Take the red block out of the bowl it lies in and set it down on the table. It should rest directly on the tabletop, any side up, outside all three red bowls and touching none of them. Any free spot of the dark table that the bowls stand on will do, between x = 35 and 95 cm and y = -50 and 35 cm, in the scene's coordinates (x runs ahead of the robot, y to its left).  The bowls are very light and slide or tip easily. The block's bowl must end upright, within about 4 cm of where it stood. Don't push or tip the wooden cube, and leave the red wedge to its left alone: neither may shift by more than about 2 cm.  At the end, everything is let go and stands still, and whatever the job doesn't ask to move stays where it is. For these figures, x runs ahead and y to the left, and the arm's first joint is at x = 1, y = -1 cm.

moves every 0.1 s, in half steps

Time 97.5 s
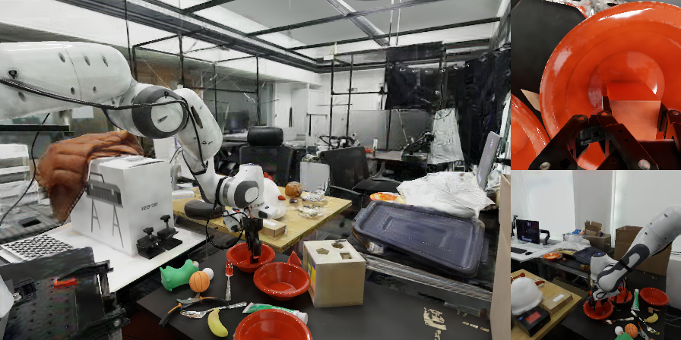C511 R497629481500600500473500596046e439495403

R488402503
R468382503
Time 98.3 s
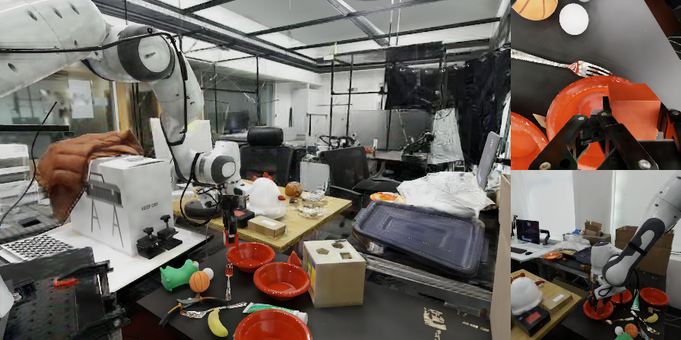C511 R473610481498600500472500596046e432467404

R370510494
R416542500502504496490
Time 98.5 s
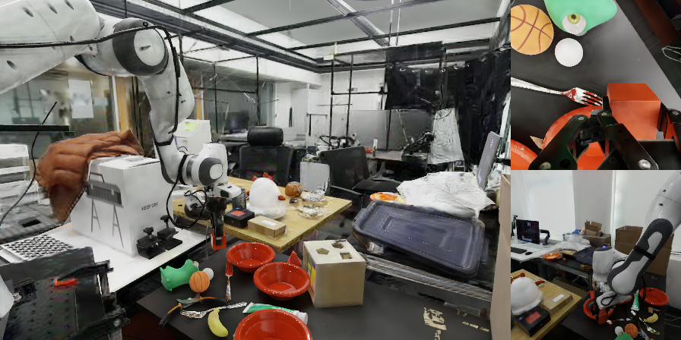C511 R465611480498600499472500596046e429464406

R457568506502504496490
R493580514503504495490
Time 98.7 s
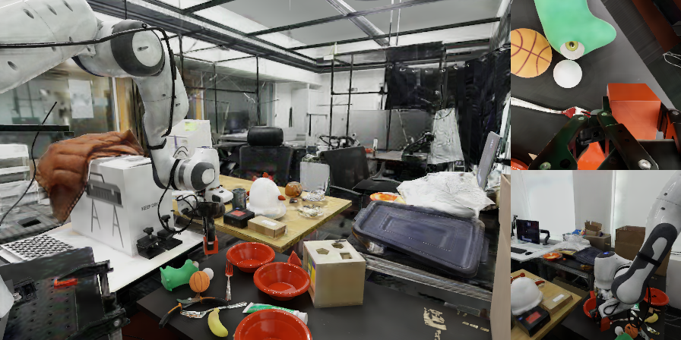C511 R458616478498600498472501596046e427466408

R514590522504504495490
R518584528504504495490
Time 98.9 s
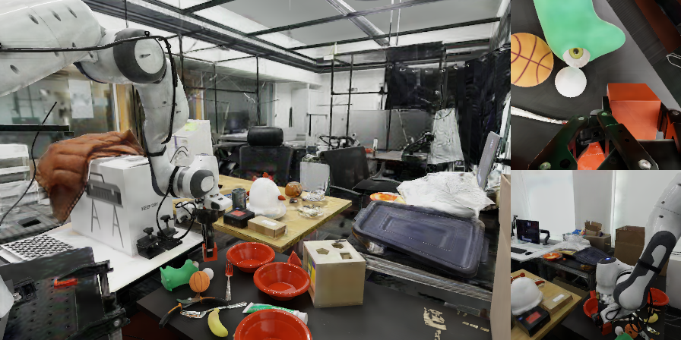C511 R458621477498600498472501596046e427468408

R518574537504504495490
R514552540504504495490
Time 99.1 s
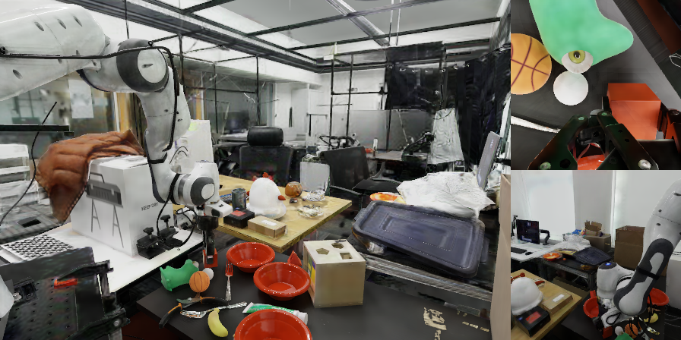C511 R458627476498600498472502596046e428473409

R513536539504502495490
R513520539505502494490
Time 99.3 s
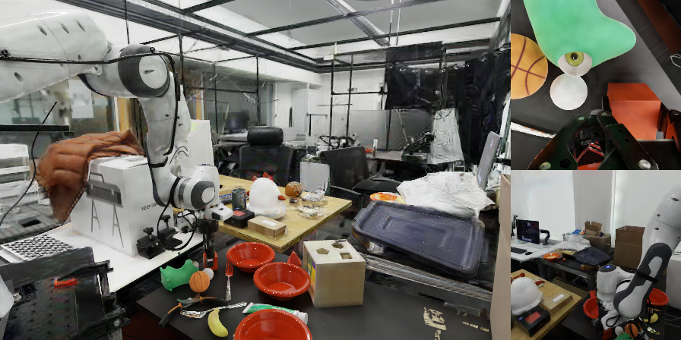C511 R458629476497600498473502596046e428475410

R513512539505502494490
R513508539504502495490
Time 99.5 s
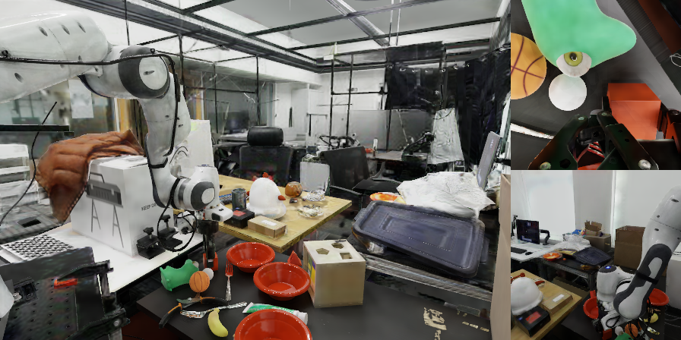C511 R458630476498600498472501596046e428476410

R512506536504502495490
R512508536504504495490
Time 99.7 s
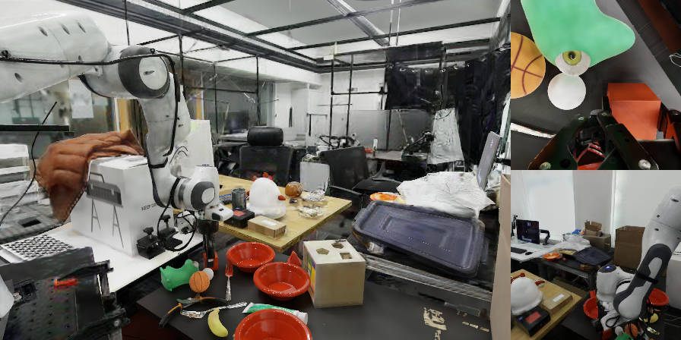C511 R458630476498600498472501596046e428476410

R510508536504504495490
R511508534504502495490
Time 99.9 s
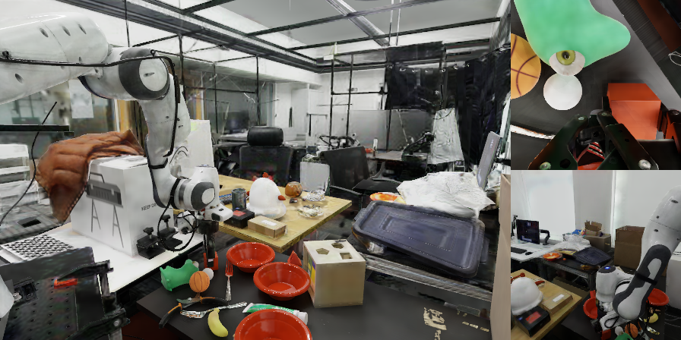C511 R458630477498600499473501596046e427477410

R511504527
R511502519
